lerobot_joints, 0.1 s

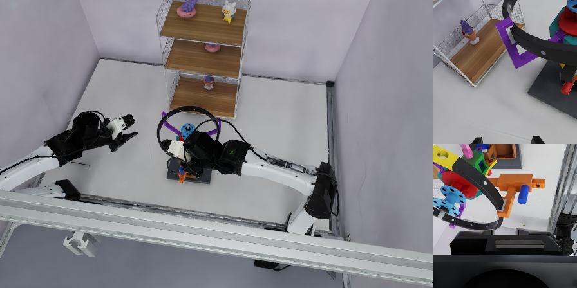R joints 76 86 84 -43 11 -13, 132 -3 272, 35 63 -69, -93 20 -29, 30. L joints -37 46 36 -16 5 23, 240 205 225, 68 -59 -45, -74 -58 -35, 34. Camera -390 -180 1202, 53 7 -84, 15 -99 1
{"right_j1.pos": 76.5, "right_j2.pos": 85.5, "right_j3.pos": 83.7, "right_j4.pos": -42.7, "right_j5.pos": 11.5, "right_j6.pos": -13.4, "right_grip.pos": 30, "left_j1.pos": -36.8, "left_j2.pos": 46.2, "left_j3.pos": 36.1, "left_j4.pos": -15.7, "left_j5.pos": 4.5, "left_j6.pos": 22.5, "left_grip.pos": 35}

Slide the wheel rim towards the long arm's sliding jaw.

{"right_j1.pos": 70.8, "right_j2.pos": 89.2, "right_j3.pos": 89.6, "right_j4.pos": -53.9, "right_j5.pos": -1.0, "right_j6.pos": -24.7, "right_grip.pos": 31, "left_j1.pos": -26.4, "left_j2.pos": 44.9, "left_j3.pos": 27.0, "left_j4.pos": 1.9, "left_j5.pos": 15.7, "left_j6.pos": 34.6, "left_grip.pos": 35}
